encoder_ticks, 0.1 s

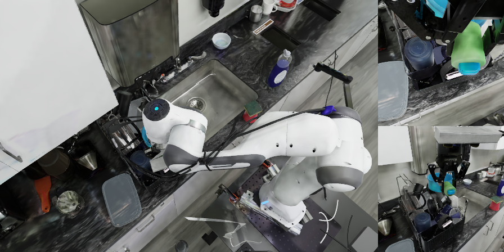R joints 9 -14 28 -120 6 108 58, 384 315 394, 2 -1 -100, -41 -91 0, 40. Camera 46 510 1354, 34 -32 -89, -68 -73 0
2149,1891,2370,688,2113,3275,2707,40

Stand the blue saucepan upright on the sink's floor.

2154,1851,2352,649,2139,3267,2676,0
